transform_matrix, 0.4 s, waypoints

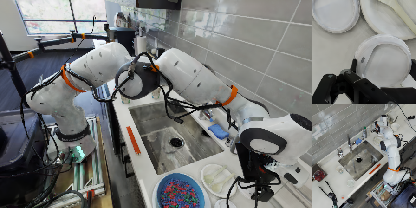R 617 -457 67, -2 1 -100, 56 83 0, 81. Camera 129 -602 657, 33 76 -56, 93 -36 5
matrix: -0.830 0.557 -0.016 0.617 0.557 0.830 0.012 -0.457 0.020 0.001 -1.000 0.067; gripper: 0.081

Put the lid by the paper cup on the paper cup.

matrix: -0.991 0.137 -0.011 0.584 0.137 0.991 0.004 -0.370 0.012 0.002 -1.000 0.085; gripper: 0.060
